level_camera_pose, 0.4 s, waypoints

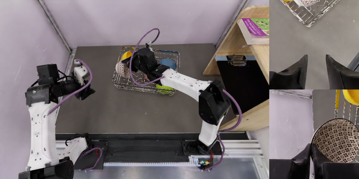R -80 614 526, -57 34 75, 47 88 -4, 5. L -225 581 346, 61 56 56, 63 8 -77, 35. Camera 854, -3 87 49, 100 4 0
R480654382443534575547588496005 L444645336561556556563508423035

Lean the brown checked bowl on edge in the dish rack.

R478668385441541570545588486000
